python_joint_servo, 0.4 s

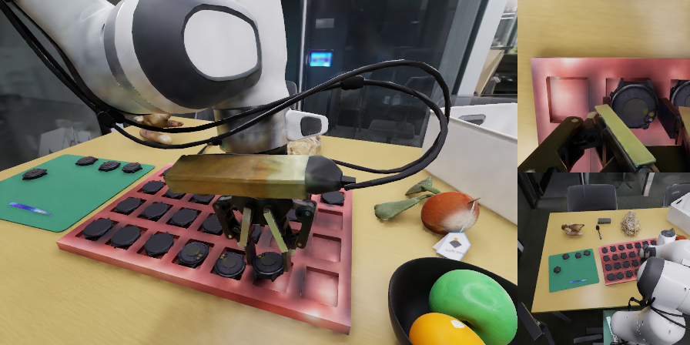R joints -17 -1 -11 -144 -17 143 -22, 396 -231 48, -8 -14 -99, -15 98 -13, 46. Camera 156 -345 330, 78 41 -47, 46 -89 -2
arm.servo_j([-0.288, -0.019, -0.186, -2.518, -0.302, 2.492, -0.381])
arm.gripper.move(0.046)

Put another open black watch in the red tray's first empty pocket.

arm.servo_j([-0.296, -0.002, -0.194, -2.495, -0.303, 2.489, -0.415])
arm.gripper.move(0.006)
